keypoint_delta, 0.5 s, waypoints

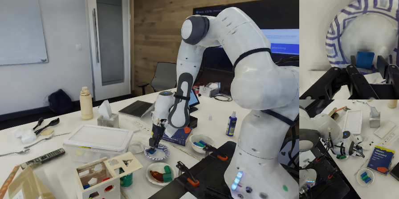R 50 607 854, -11 99 6, -51 -1 -86, 40. Camera 653, 1 34 94, 100 -3 0

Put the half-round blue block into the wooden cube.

R496527501502500502498499494
